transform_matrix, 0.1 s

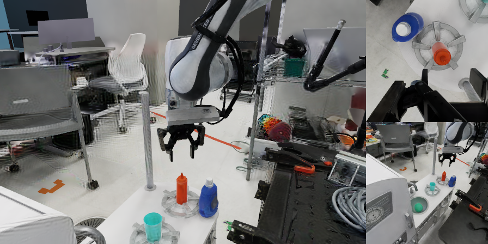R 615 -171 180, 0 0 -100, 72 70 0, 61. Camera 281 425 567, 45 -81 -37, -88 -48 0
matrix: -0.699 0.715 -0.003 0.615 0.715 0.699 0.001 -0.171 0.003 -0.001 -1.000 0.180; gripper: 0.061

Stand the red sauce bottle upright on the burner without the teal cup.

done
